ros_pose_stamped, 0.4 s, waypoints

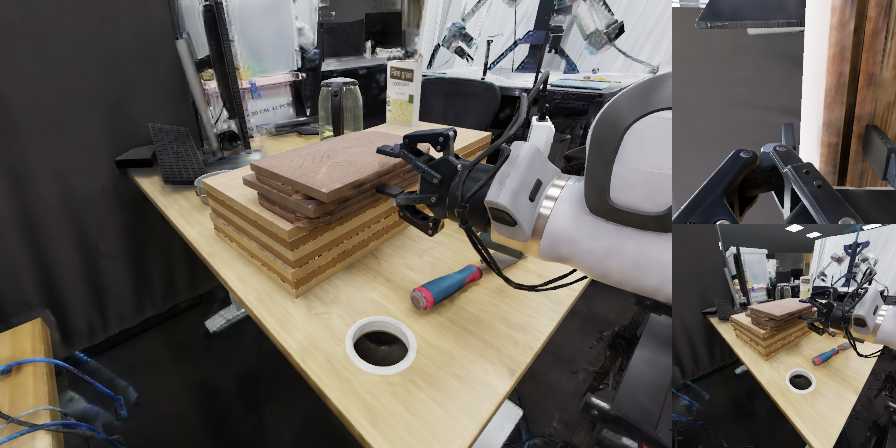R 473 198 189, 99 12 0, 0 0 -100, 55. Camera 164 513 357, 70 -51 -50, -61 -79 -4
pose: {position: {x: 0.4727, y: 0.1978, z: 0.1891}, orientation: {x: -0.529, y: 0.470, z: -0.468, w: 0.530}}
gripper: {position: 0.0549}

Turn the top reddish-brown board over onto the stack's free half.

pose: {position: {x: 0.4702, y: 0.1990, z: 0.1903}, orientation: {x: -0.530, y: 0.468, z: -0.467, w: 0.531}}
gripper: {position: 0.0543}
